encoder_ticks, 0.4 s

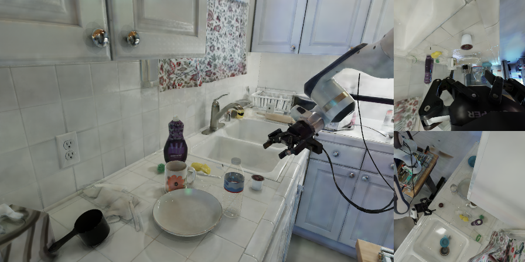R joints -44 15 -12 -119 63 100 -135, 467 -299 148, 60 64 -49, -73 68 0, 87. Camera 384 535 509, 40 -85 -34, -90 -44 3
1547,2224,1914,692,2763,3190,516,87

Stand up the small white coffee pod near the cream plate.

1545,2228,1917,696,2763,3190,517,88
